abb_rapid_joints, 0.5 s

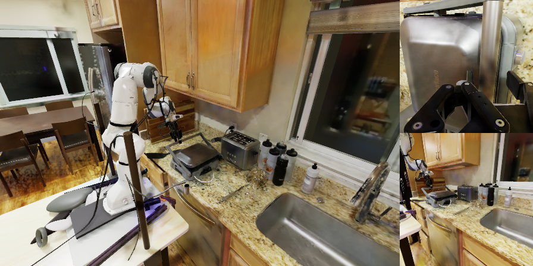R joints 15 13 18 -129 -31 124 54, 436 193 421, 1 -42 -91, -1 91 -42, 47. Camera -226 -831 1089, 58 69 -44, 76 -65 0
MoveAbsJ [14.9,13.2,18.1,-129.1,-31.1,124.3,53.8], vmax, fine, tool0;
g_MoveTo 46.7;

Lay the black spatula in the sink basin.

MoveAbsJ [15.1,11.6,18.6,-129.0,-30.0,122.8,53.1], vmax, fine, tool0;
g_MoveTo 46.5;
